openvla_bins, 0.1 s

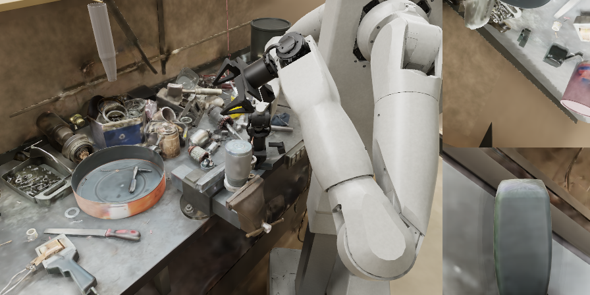R 130 70 1302, 0 81 59, -5 59 -81, 17. L -1 -127 860, -79 42 45, 21 87 -45, 89. Camera 833, 0 -81 -59

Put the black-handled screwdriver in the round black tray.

129 122 124 128 128 128 0 128 128 128 128 128 128 252
